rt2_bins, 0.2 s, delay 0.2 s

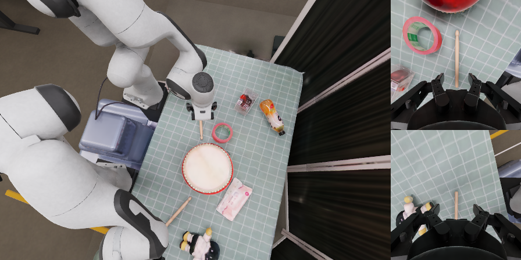R 271 -416 125, 3 7 -100, -89 46 0, 85. L 311 193 110, -2 9 -100, -95 -30 -1, 62. Camera 378 -128 969, -8 24 -97, 96 27 -1

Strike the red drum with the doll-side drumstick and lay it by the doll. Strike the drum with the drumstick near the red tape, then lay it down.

0 128 128 128 128 128 128 1 128 128 134 128 128 129 1
